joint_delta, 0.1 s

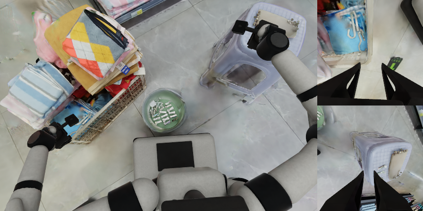R joints -86 57 -66 -93 6 55 -67, 517 -331 577, 30 -17 -94, 82 -46 34, 23. L joints -72 102 -88 -103 18 26 -57, 214 510 382, -7 0 -100, -76 -65 5, 50. Camera 137 86 1249, 22 -2 -98, -8 -100 0

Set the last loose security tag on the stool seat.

R476506490461513541503501 L500500500500500500500501
